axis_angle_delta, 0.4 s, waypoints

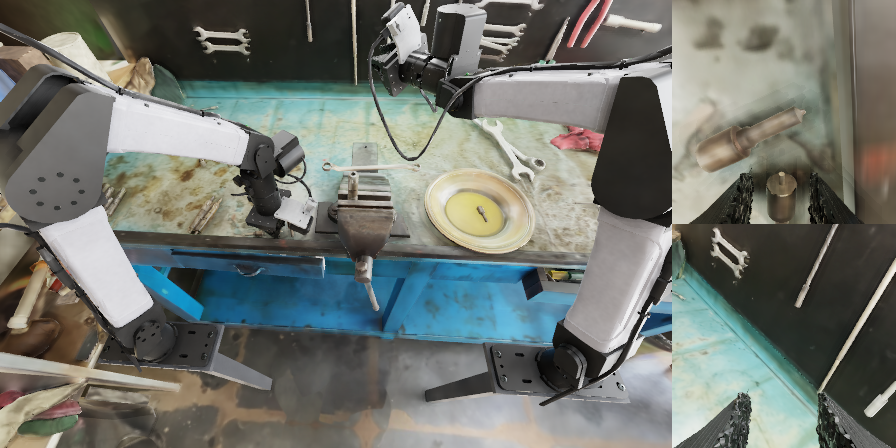R 536 -35 273, 75 64 -15, 65 -68 34, 35. L 265 182 14, -1 0 -100, -98 20 1, 30. Camera -87 2 563, 56 6 -83, 7 -100 -3

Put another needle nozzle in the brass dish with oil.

right rotation: 0.55 -0.83 -0.06 0.1; gripper: 2.8
left position: 0.0 0.1 0.0; rotation: 0.05 0.03 1.00 1.5; gripper: 0.0
